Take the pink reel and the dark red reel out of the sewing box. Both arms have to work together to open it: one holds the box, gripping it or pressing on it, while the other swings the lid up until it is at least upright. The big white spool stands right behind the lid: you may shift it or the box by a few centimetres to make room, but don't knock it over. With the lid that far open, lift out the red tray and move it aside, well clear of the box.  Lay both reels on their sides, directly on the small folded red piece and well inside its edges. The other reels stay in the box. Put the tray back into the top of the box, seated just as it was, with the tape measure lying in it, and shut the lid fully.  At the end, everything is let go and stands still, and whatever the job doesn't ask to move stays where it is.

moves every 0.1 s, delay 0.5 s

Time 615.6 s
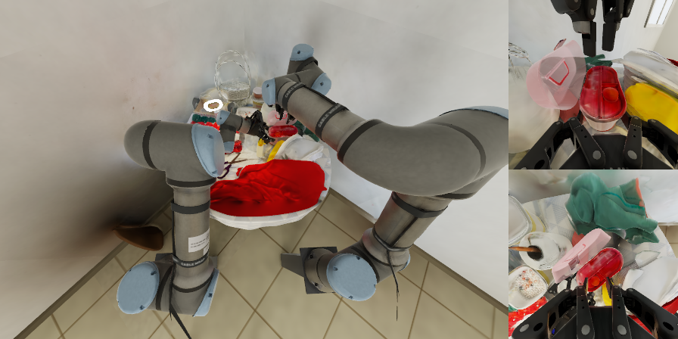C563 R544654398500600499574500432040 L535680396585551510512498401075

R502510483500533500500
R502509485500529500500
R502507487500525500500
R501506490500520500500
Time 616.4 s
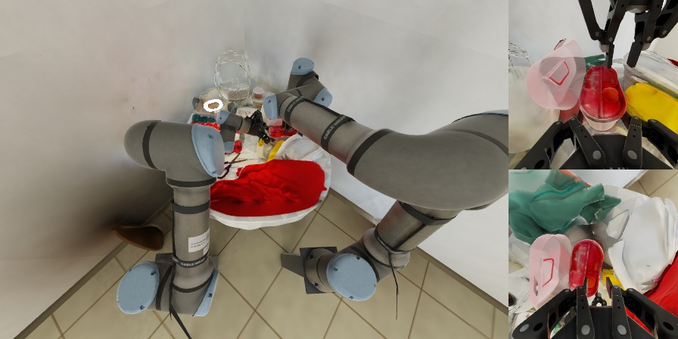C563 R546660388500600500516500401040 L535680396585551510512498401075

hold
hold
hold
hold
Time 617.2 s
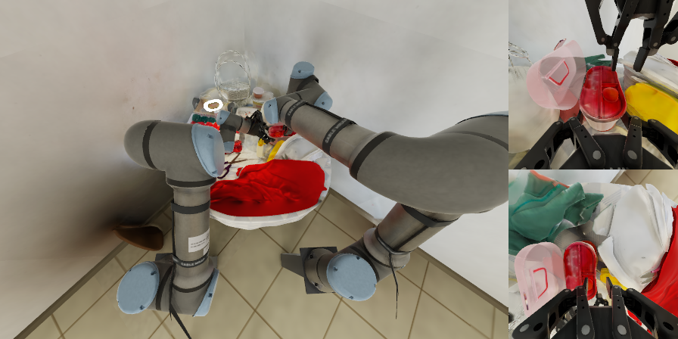C563 R546661386500600499503499400040 L535680396585551510512498401075

R501524503
R501525502
R501526501
R502521501
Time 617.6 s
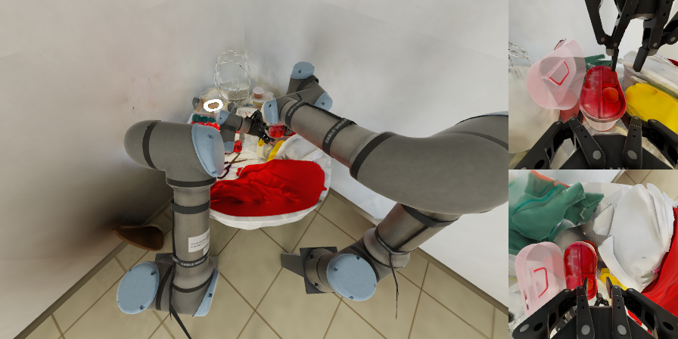C563 R546662387500600500504500400026 L535680396585551510512498401075

R502515500
R502510500500500500478
R502506500500500500478
R501504500500500500478
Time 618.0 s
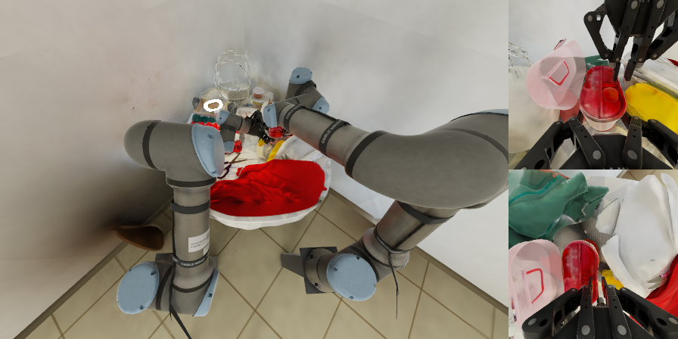C563 R545668387500600500506500400022 L535680396585551510512498401075

R501503500
R501502500499500500493
R501502500500500500495
R501501500500500500495
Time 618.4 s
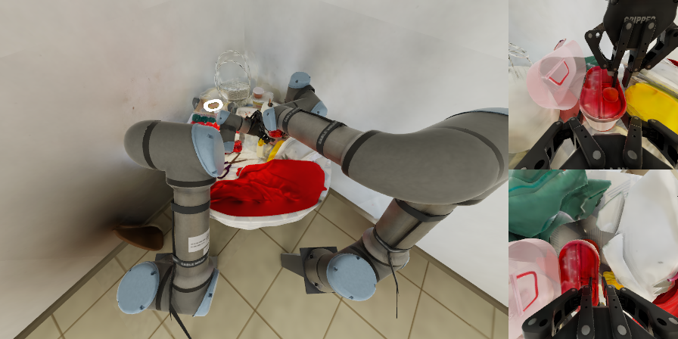C563 R545671387500600500506500400022 L535680396585551510512498401075

R501501500500500500495
hold
hold
hold
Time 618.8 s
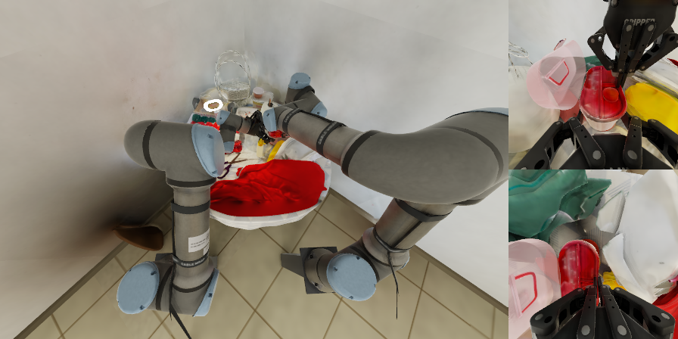C563 R546671387500600500506500400005 L535680396585551510512498401075

hold
R501499500502500500495
R501498500505500500495
R501492500508500500495
R501486499511500500495
R501472497510500500495
R500461494509500501495
R500449488506500500495
R500441483503500500495
R500452484
R500465488
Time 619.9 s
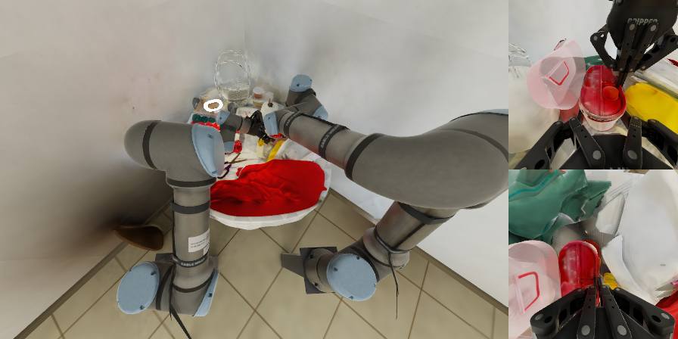C563 R546670387500600507506507400005 L535680395585551510512498401075

R500478493
R499488497
R499493499
R499496500
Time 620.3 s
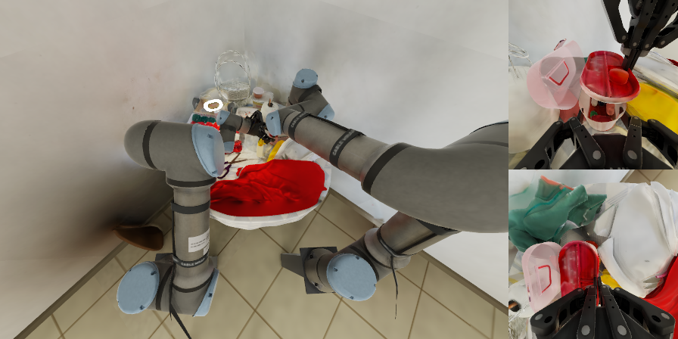C563 R546658384500599511506511401005 L535680395585551510512498401075

R499498500
hold
hold
hold
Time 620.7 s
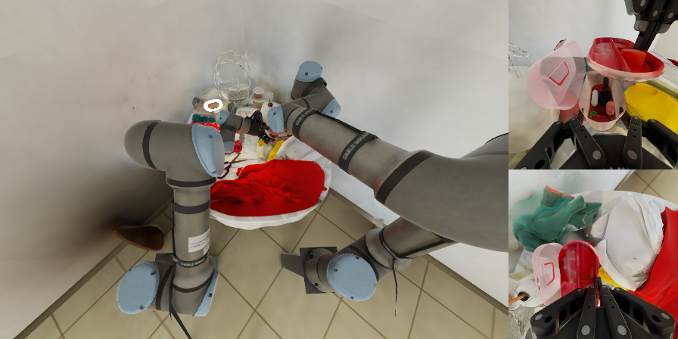C563 R547653382500599511506511401005 L535680396585551510512498401075

hold
hold
hold
hold
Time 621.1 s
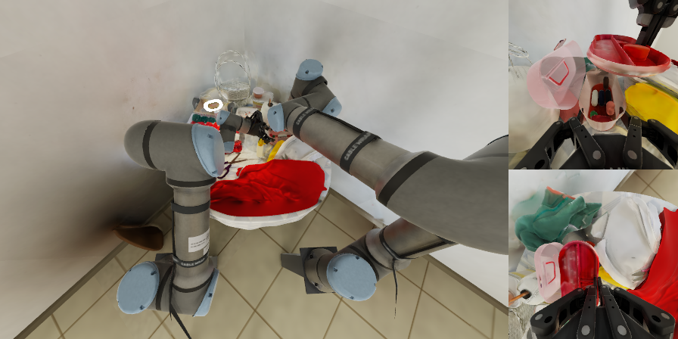C563 R546652383500599512506512401005 L535680396585551510512498401075

R501502500
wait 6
R515496492
R553489471498500499495
R597482441496500499495
R589483445496500499495
R610482421494500499495
R581487437496500500495
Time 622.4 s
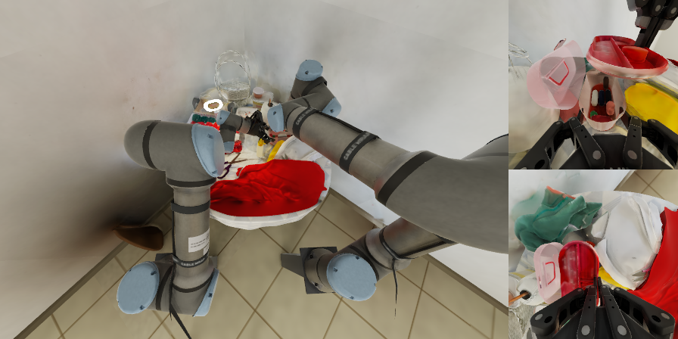C563 R546653382500599512506512401005 L535680396585551510512498401075

R587489424495500500495
R573492431496500500495
R554495446497500500495
R534497464
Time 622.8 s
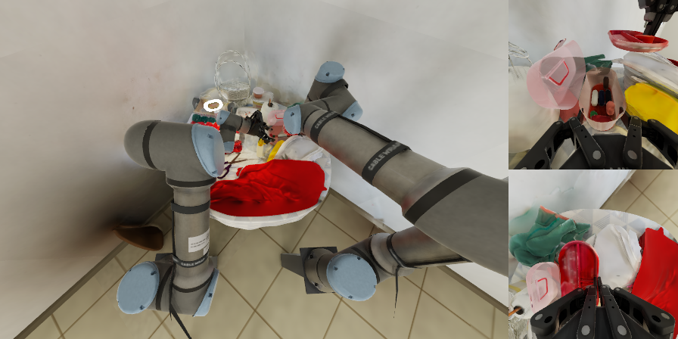C563 R564650373501600509506509401005 L535680396585551510512498401075

R518498480
R508498490
R503499495
R501499498
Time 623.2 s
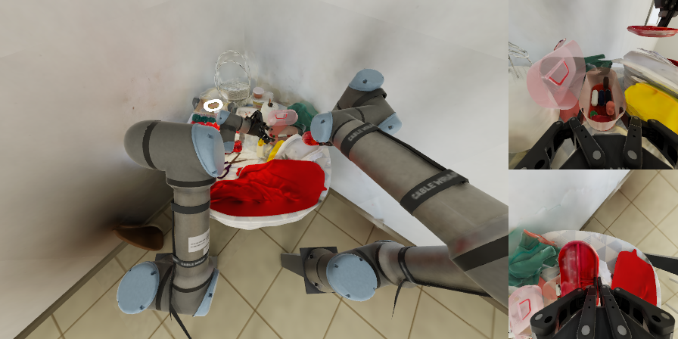C563 R586647354501600505506504400005 L535680396585551510512498401075

hold
hold
R498500502
R498500502
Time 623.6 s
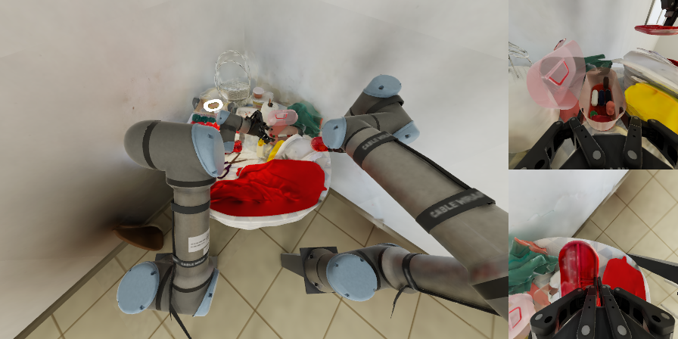C563 R591647349501600504506503400005 L535680396585551510512498401075

R498500502
R499500502
R499500502
hold
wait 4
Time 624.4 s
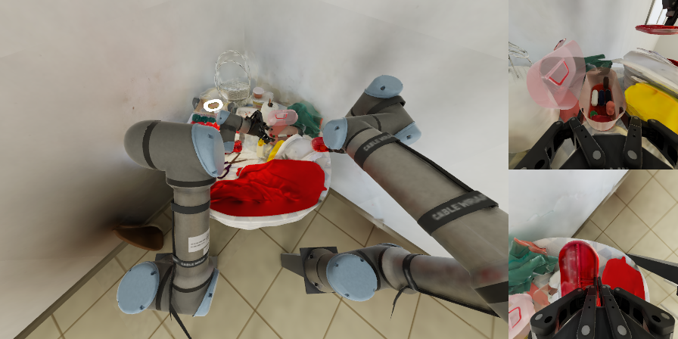C563 R591646349501600504506504400005 L535680396585551510512498401075

L500500500500500500514
L500500500500500500505
L500500500500500500505
L500500500500500500505
hold
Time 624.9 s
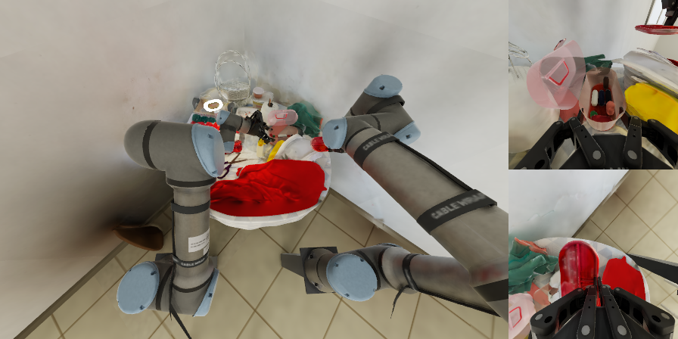C563 R591646349501600504506504400005 L535680396585551510512498401075

hold
hold
hold
hold
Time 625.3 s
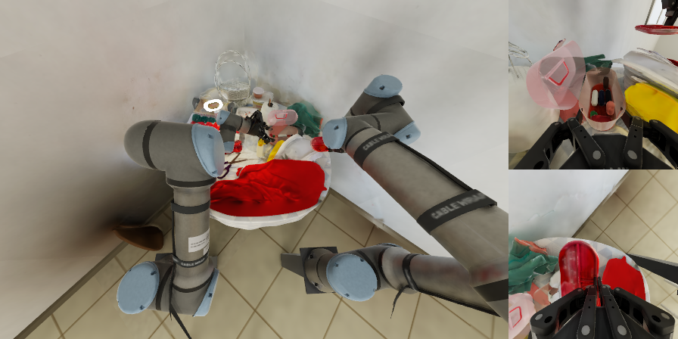C563 R591646349501600504506504400005 L535680396585551510512498401079

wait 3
L490491499
L480481498
L471470496500500500482
L466461494499500500482
L475450494499500500462
L486442494500500500462
L498438495500500500477
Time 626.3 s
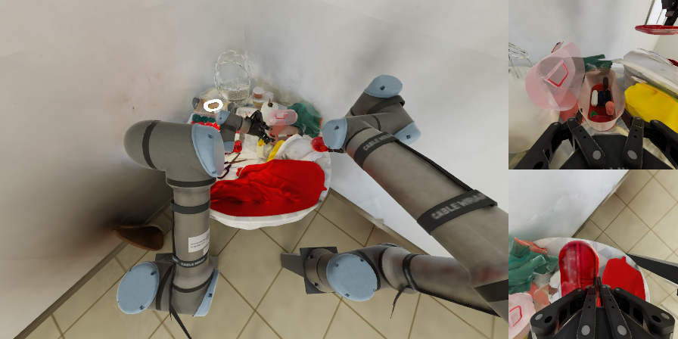C563 R591646349501600504506504400005 L535680395585551510512498401080

L506437496500500499480
L507453497500500499495
L507467499
L505481499
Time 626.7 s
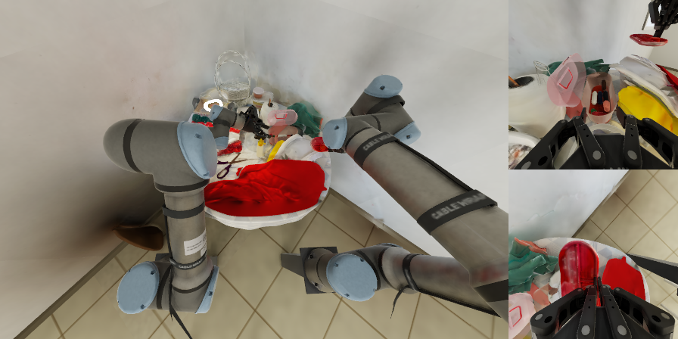C563 R591646349501600504506504400005 L528671395585551509512498401063

L503490500
L502495500
L501497500
hold
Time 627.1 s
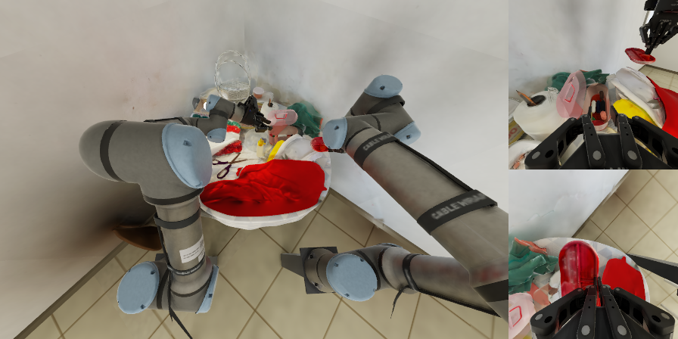C563 R591646349501600504506504400005 L528656393586551510512498401041

hold
hold
hold
hold
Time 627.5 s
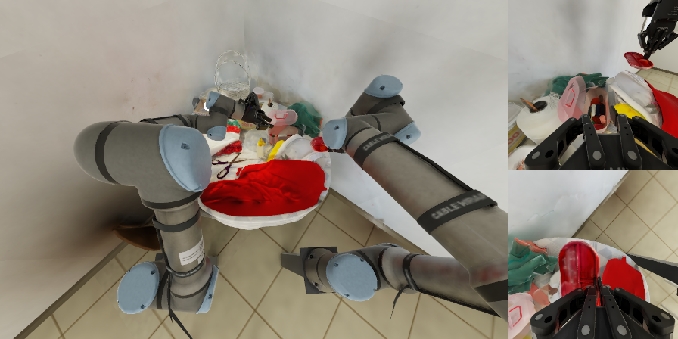C563 R591646349501600504506504400005 L529654393586551510512498401041

L501503500496494504492
L502505501492489508492
L504507501488484512492
L505509501485481514490
L505510501484479516500
L505510501483478516500
